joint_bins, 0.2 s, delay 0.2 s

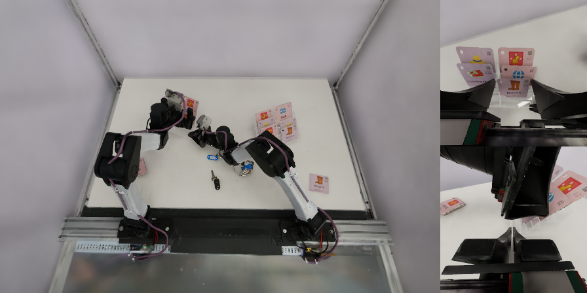R joints 44 140 76 61 -19 -1, 406 161 39, 45 89 -5, 89 -45 2, 0. L joints -9 105 50 38 14 4, 483 191 91, 86 -39 -33, -41 -91 0, 90. Camera -179 11 941, 50 2 -87, 2 -100 -1

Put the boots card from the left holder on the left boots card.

128 128 128 128 128 128 0 128 126 132 121 128 128 205
